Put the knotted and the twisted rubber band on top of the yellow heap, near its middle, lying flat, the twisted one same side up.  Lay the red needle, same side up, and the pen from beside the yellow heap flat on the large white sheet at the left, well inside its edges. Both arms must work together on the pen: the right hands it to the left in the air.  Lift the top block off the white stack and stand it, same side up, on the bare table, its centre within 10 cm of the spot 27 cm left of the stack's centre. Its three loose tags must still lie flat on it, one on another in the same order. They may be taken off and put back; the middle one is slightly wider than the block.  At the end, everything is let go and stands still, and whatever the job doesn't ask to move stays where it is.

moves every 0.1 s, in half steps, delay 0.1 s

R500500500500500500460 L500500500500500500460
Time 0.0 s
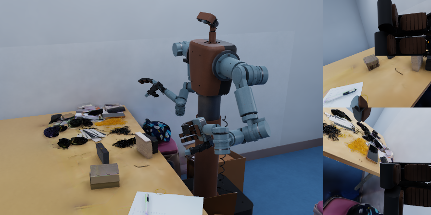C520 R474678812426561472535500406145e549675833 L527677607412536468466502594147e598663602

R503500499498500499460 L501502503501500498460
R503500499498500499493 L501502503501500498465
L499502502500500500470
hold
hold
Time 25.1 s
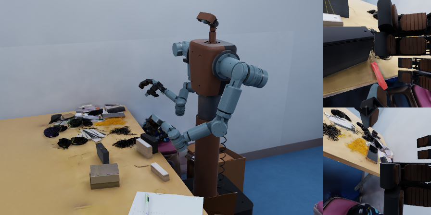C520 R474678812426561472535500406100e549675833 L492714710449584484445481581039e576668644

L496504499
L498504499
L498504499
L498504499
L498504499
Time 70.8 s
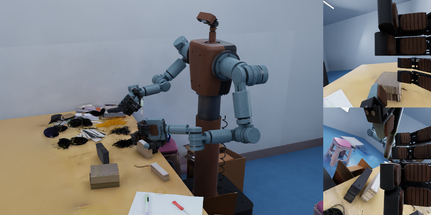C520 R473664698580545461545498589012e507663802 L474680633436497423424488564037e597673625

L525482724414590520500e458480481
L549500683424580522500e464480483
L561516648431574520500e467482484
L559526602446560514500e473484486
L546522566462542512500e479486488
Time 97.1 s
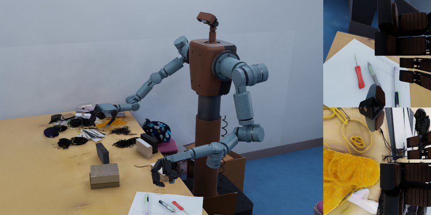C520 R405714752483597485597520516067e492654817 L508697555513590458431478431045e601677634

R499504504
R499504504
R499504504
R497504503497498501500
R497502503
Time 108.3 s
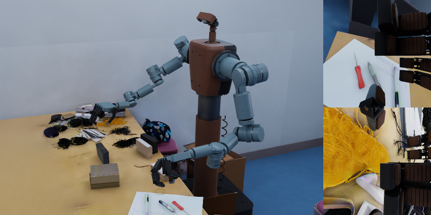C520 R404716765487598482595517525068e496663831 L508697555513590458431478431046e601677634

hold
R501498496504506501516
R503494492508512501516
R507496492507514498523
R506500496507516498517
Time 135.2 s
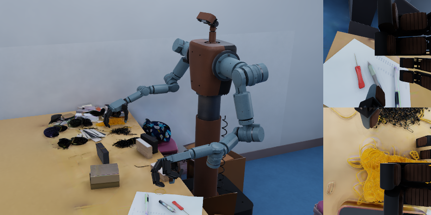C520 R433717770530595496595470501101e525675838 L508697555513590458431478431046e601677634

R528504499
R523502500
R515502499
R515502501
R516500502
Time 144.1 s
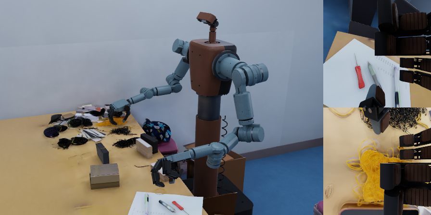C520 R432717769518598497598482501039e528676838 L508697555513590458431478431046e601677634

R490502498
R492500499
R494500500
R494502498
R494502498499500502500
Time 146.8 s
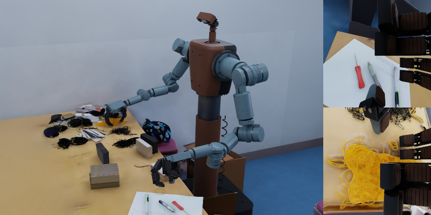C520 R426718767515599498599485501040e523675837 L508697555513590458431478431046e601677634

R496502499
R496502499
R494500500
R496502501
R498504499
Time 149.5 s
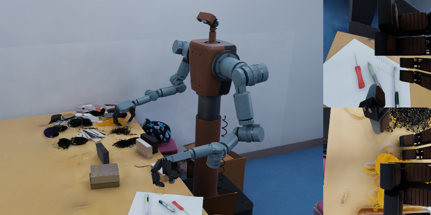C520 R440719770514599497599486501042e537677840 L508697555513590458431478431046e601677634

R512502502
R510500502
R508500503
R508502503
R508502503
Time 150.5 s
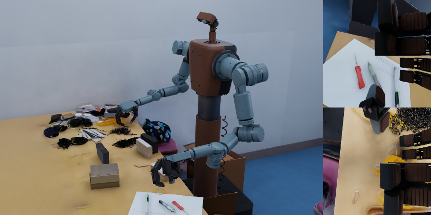C520 R445719771514599497599486501043e541677842 L508697555513590458431478431046e601677634

R504500501
R506502502
R506502502
R504500501
R504500501
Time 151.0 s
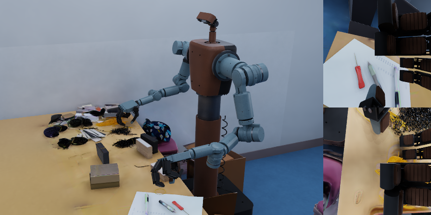C520 R446720772514599497599486501043e543677842 L508697555513590458431478431046e601677634

R506500502
R506502502
hold
hold
hold
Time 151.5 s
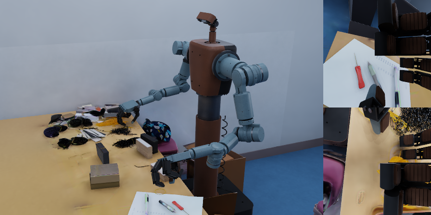C520 R446720772514599497599486501043e543677842 L508697555513590458431478431046e601677634

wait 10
R491496497
R480490491
R476486489
R476486489
R476488489
R476488489
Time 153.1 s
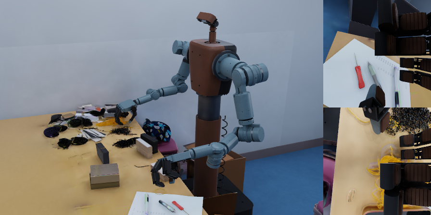C520 R442718770515599497599485501041e539677840 L508697555513590458431478431046e601677634

R484490492
R485496495
R483498494
R481498493
R483498494
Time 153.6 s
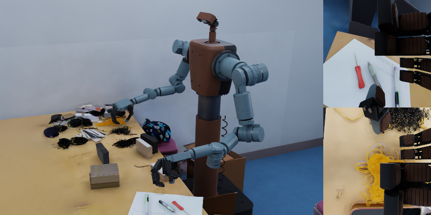C520 R436716769515599498599485500041e534677838 L508697555513590458431478431046e601677634

R484498496
R487498495
R487498495
R489498496
R491498497
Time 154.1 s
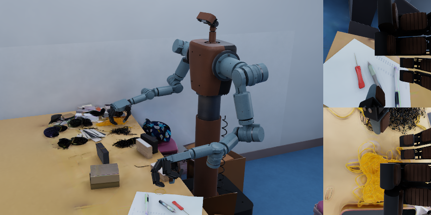C520 R433716767515599498599485500041e531676837 L508697555513590458431478431046e601677634

R491500497
R491500497
R492498497
R494498498
R495500496
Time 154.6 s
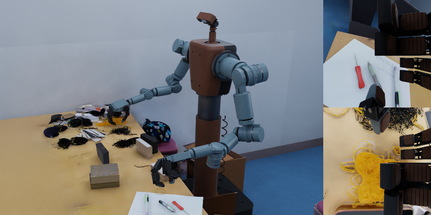C520 R431716767515599498599485501041e528676836 L508697555513590458431478431046e601677634

R494500498
R494498498
R494498498
R494498498
R496498499
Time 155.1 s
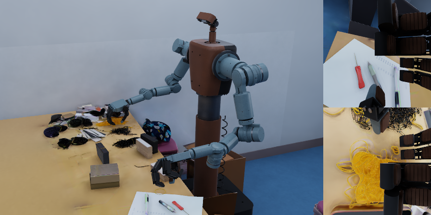C520 R429716766515599498599485501041e527676836 L508697555513590458431478431046e601677634

R496500499
R494500498
R494498498
R494498498
R496500499
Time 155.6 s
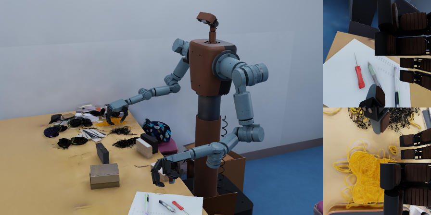C520 R428716766515599498599485501041e526676835 L508697555513590458431478431046e601677634

R497500497
R497498497
hold
hold
hold
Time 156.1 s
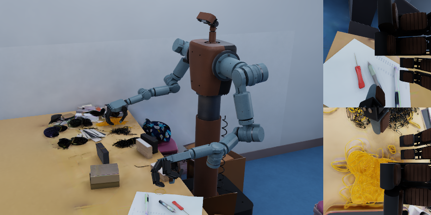C520 R428716766515599498599485500041e525676835 L508697555513590458431478431046e601677634

hold
R497502501
R496504501498500499500
R496504499
R496504499
R498504499498500499500
R497502501
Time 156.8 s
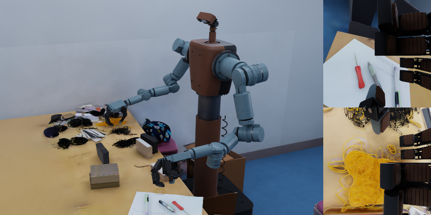C520 R427717765515599496599485501041e524675835 L508697555513590458431478431046e601677634

R497502501
R496502499497500501500
R496504501
R497504501
R496502499
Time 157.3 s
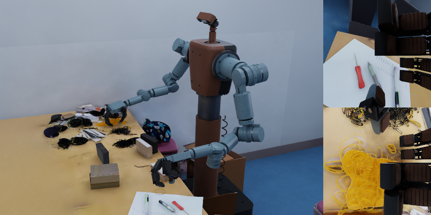C520 R426718765515599495599485501041e523675836 L508697555513590458431478431046e601677634

R496504501498500499500
R496504501
R497504501
hold
hold
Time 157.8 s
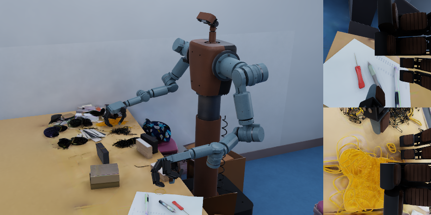C520 R426719765515599494599485501041e522675836 L508697555513590458431478431046e601677634

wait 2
R500502500
hold
R500504500
R500506500
R500506500
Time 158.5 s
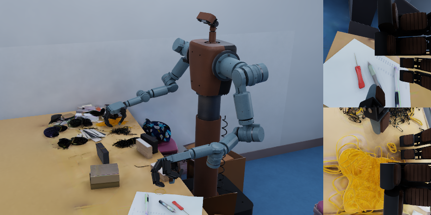C520 R426720765515599494599485501041e522675836 L508697555513590458431478431046e601677634

R500506500
R500506500
R500500500
R500500500
hold
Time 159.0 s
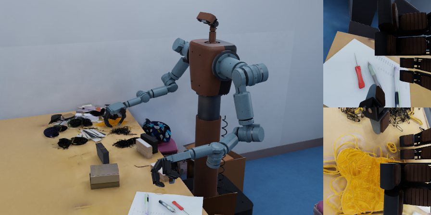C520 R425720765515599494599485501040e522675836 L508697555513590458431478431046e601677634

hold
R508502503
R516500504
R518502502
R516502504
R516502504
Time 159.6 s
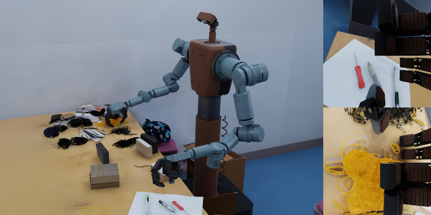C520 R428720766515599493599485501042e524675837 L508697555513590458431478431046e601677634

R514502503
R512502502
R510502502
R510502502
R509502503
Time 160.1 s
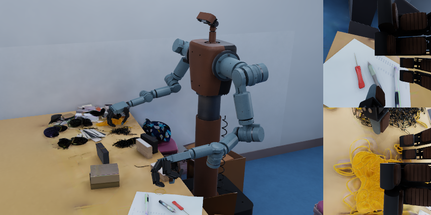C520 R431720767514599493599486501043e527676838 L508697555513590458431478431046e601677634

R508502503
R508502501
R506502500
R506502500
R506502502
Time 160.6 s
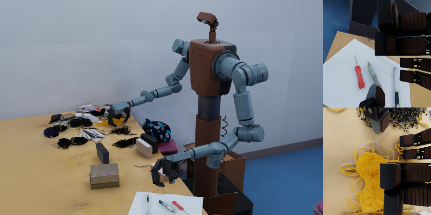C520 R432719767514599493599486501044e529676838 L508697555513590458431478431046e601677634

R506502502
R506502502
R506502500
R506502502
R506502502
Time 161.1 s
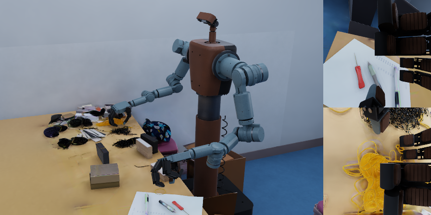C520 R434719767514599494599486501044e531676839 L508697555513590458431478431046e601677634

R506502500
R506502500
R506502502
R504502501
R504502501
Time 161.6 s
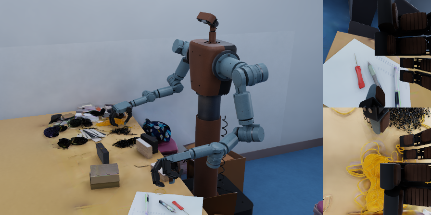C520 R435719768514599494599486501044e532676839 L508697555513590458431478431046e601677634

hold
hold
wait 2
R493500489
R489500479
R490498481
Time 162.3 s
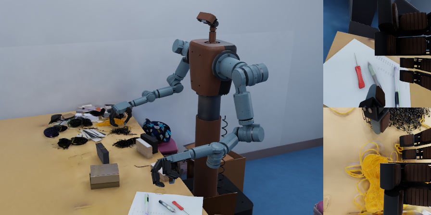C520 R434720766514599494599486501041e532677838 L508697555513590458431478431046e601677634

R505500493
R516504502
R521502506
R521502507
R516502508
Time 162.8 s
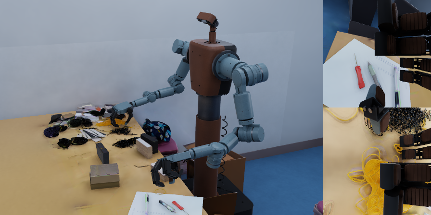C520 R437720766514599494599486501042e533677837 L508697555513590458431478431046e601677634

R515502505
R515502505
R515502505
R512502507
R511502504
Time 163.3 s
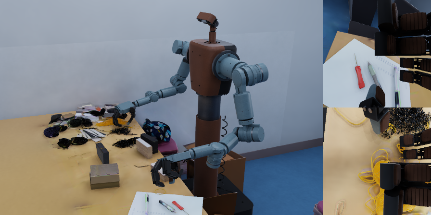C520 R440719767514599493599486501044e537677838 L508697555513590458431478431046e601677634

R509502503
R509502503
R509502503
R508502503
R508502503
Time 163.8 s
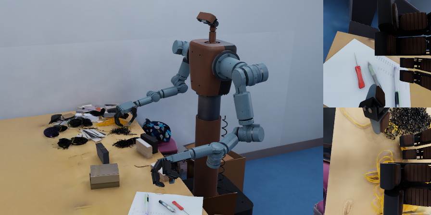C520 R443720768514599493599486501043e540677839 L508697555513590458431478431046e601677634

R506502502
R506502502
R505502504
R506502502
R506502502
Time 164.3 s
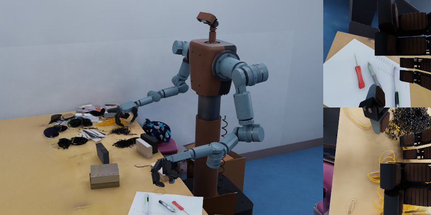C520 R444719768514599493599486501044e541677840 L508697555513590458431478431046e601677634

R506502502
R506502502
R506502502
R506502502
R506502502
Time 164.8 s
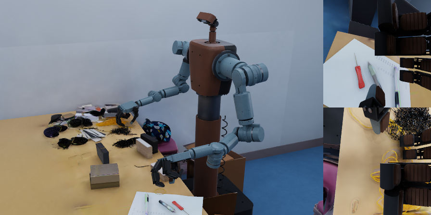C520 R445719769514599493599486501044e542677840 L508697555513590458431478431046e601677634

R506502502
R504502501
hold
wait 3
R492488499499492504500
R484476498502482507500
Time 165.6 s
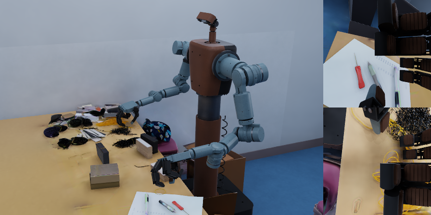C520 R446720769514599494599486504042e540676843 L508697555513590458431478431046e601677634

R480484503505478510500
R480496503505478510500
R483502507504484508500
R483500507504484508500
R486500503504484508500
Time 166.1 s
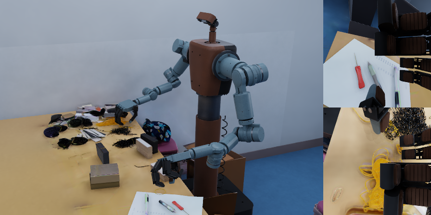C520 R442717768508600498597493522042e525671856 L508697555513590458431478431046e601677634

R485500505505486508500
R489500502504488506500
R491500501502488505500
R489500502502488505500
R489500502502490505500
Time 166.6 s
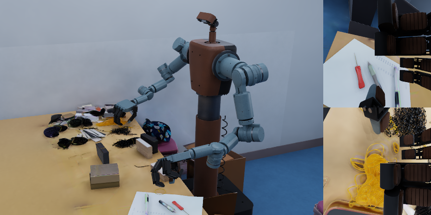C520 R440718768503600501594497534042e515665861 L508697555513590458431478431046e601677634

R490500503502492505500
R493500502501492503500
R493500502501492503500
R493500502501494504500
R496502501501496503500
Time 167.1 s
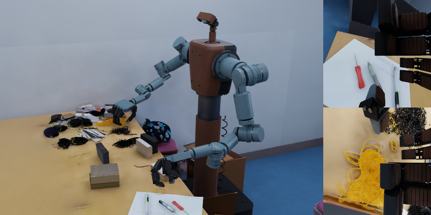C520 R438717768499600502592500540042e509662863 L508697555513590458431478431046e601677634

R496502501501496503500
R494500500501494503500
R496502501501494503500
R495502502
R496504501501496503500
